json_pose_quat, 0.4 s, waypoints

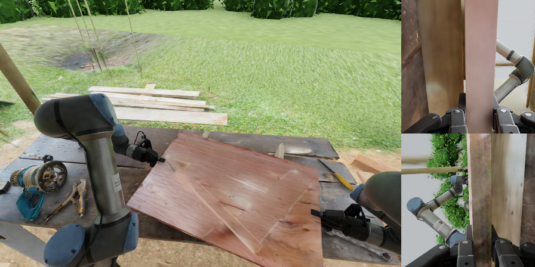R 334 -512 104, 19 98 -1, 1 -1 -100, 19. L 467 186 95, -18 -98 0, 0 0 100, 26. Camera -113 -142 844, 74 16 -65, 22 -98 0
{"right": {"position": [0.334, -0.512, 0.104], "rotation": [0.699, -0.709, 0.064, -0.069], "gripper": 0.019}, "left": {"position": [0.467, 0.186, 0.095], "rotation": [0.704, 0.704, -0.067, -0.064], "gripper": 0.026}}

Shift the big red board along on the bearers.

{"right": {"position": [0.333, -0.512, 0.096], "rotation": [0.701, -0.707, 0.066, -0.067], "gripper": 0.033}, "left": {"position": [0.467, 0.186, 0.087], "rotation": [0.707, 0.702, -0.065, -0.066], "gripper": 0.041}}
